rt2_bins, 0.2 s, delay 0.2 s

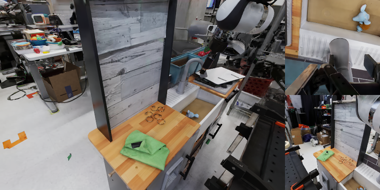R 630 -310 165, 20 3 -98, -27 96 -3, 55. Camera 366 390 449, 59 -58 -56, -68 -73 4

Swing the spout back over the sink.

0 128 132 128 130 128 121 96
